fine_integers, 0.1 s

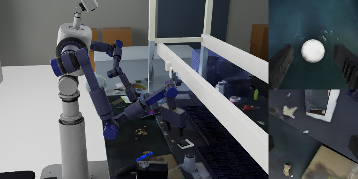R 530 -358 99, 18 10 -98, 51 -86 1, 82. L 409 228 18, 44 -7 -90, -17 -99 0, 44. Camera 122 -1766 869, 12 93 -34, 99 -13 0
53043,-35825,9889,-29716,-8088,-3032,8181,40874,22847,1794,30141,-2566,7048,4389

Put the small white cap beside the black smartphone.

53048,-35824,9896,-29719,-8092,-3033,8156,41061,22860,1066,30161,-2632,7103,4358
